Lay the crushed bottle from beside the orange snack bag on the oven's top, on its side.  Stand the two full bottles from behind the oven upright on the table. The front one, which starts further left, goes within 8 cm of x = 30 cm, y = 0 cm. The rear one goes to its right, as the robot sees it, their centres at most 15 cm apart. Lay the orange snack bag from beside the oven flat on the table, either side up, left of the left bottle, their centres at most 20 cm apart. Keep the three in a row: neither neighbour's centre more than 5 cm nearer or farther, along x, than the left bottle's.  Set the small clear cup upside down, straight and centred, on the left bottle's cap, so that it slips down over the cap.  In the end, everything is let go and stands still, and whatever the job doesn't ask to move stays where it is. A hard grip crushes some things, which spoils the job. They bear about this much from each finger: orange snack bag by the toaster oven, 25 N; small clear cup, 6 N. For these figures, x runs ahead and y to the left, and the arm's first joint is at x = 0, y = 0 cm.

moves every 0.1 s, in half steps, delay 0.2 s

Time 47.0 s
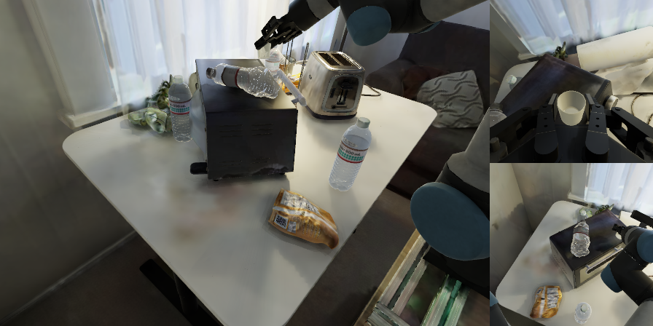C539 R513553447436569532564526572037

R583498389386502484500
R582500387386502484500
R582502387386502484500
R583504389386502484500
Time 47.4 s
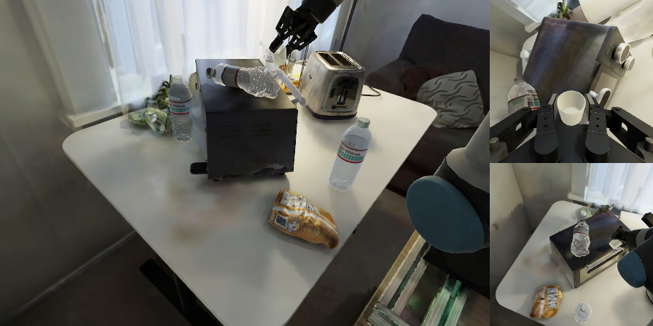C539 R523553433442581492568554550037

R583506389386502484500
R583508391386502484500
R582508393386502484500
R582508393386502484500
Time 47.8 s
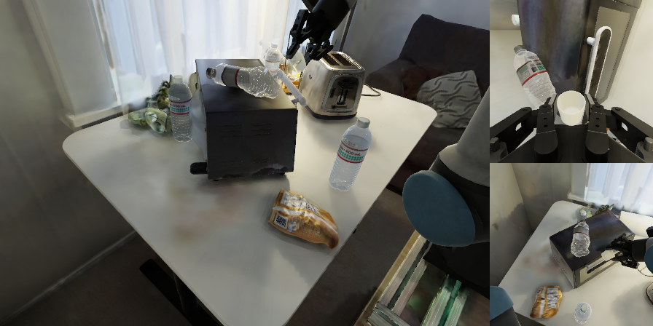C539 R533554419447572455572566520037

R583510395386502484500
R582510398386502484500
R580512400386502484500
R581512402386502484500
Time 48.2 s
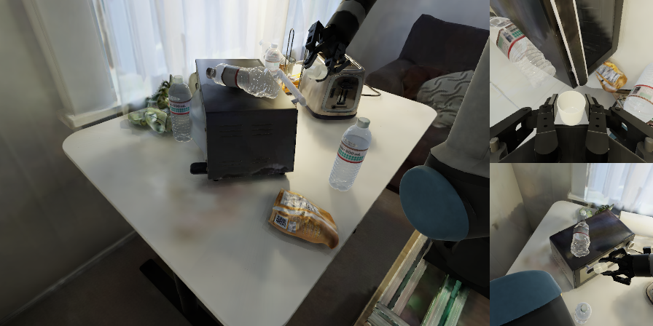C539 R543555406451547427577563489037

R578516405386502486500
R578516410388502486500
R574520417391502487500
R570524423393502486500
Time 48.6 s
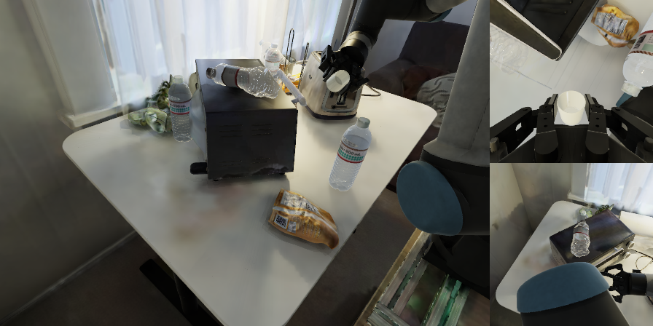C539 R552557394452512413581545462037

R562524432403502486500
R555524441412502487500
R545520456431502491500
R534518466444502493500
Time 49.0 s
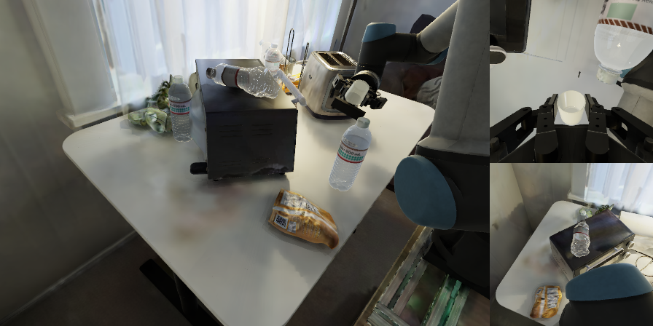C539 R561560384452477416582520447037

R523514477460500496500
R518510485473500497500
R512506491482500498500
R507504495489500500500
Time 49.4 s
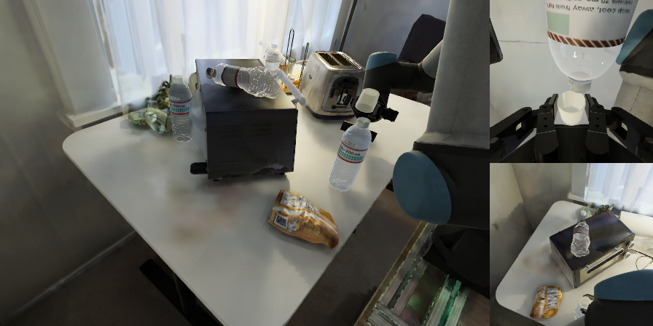C539 R565562379450459424583504444037

R504502499494502500500
hold
hold
hold
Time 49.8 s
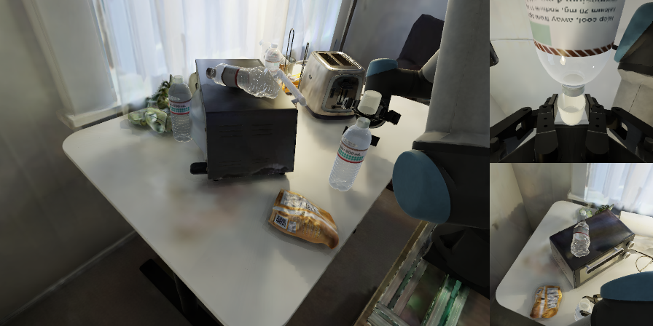C539 R566562379450455426583500444037

hold
hold
hold
hold
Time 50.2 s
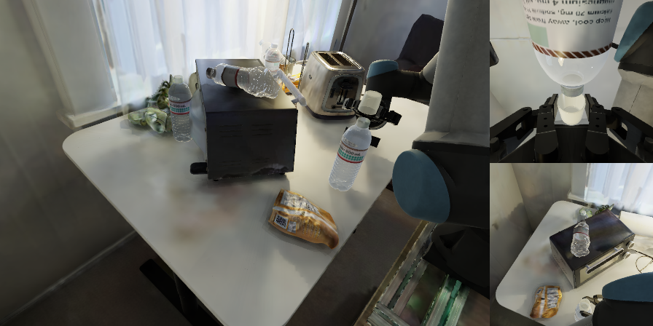C539 R566563379450454427582500443037

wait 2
R502514499
R503530501
R503542501
R503550501
R502548499
R502546499
R502538499
